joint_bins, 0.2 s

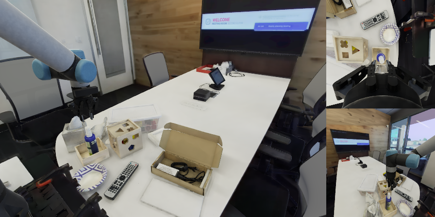R joints -167 -79 124 -131 -90 114, 396 231 257, -7 -2 -100, -98 18 7, 32. Camera 84 -487 650, 69 56 -46, 62 -78 -2

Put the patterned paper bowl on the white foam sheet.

89 166 106 169 136 98 96
